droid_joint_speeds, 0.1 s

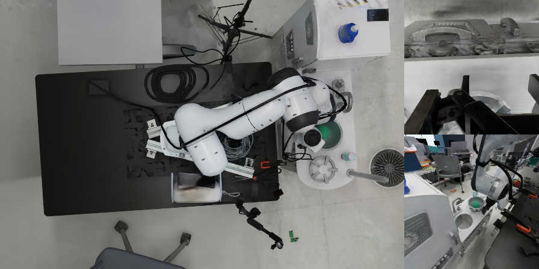R joints 26 65 -15 -110 99 166 -80, 491 15 63, 11 7 -99, -5 100 7, 69. Camera -58 22 2029, 5 0 -100, 100 -3 5

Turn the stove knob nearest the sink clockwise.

[-0.01, 0.02, 0.00, 0.02, 0.01, -0.01, 0.00, 0.00]
